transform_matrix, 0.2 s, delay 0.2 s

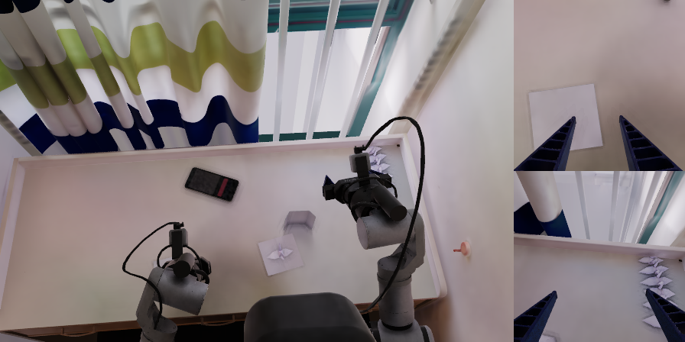R 535 -227 192, 80 11 -59, 13 -99 1, 103. L 361 202 60, 48 2 -88, 6 -100 1, 54. Camera 41 34 1228, 45 -2 -89, -7 -100 -1
right matrix: 0.579 0.134 0.804 0.535 0.083 -0.991 0.105 -0.227 0.811 0.006 -0.585 0.192; gripper: 0.103
left matrix: 0.878 0.055 0.476 0.361 0.054 -0.998 0.017 0.202 0.476 0.011 -0.879 0.060; gripper: 0.054

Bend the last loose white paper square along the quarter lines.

left matrix: 0.898 0.116 0.423 0.357 0.104 -0.993 0.053 0.213 0.427 -0.004 -0.904 0.055
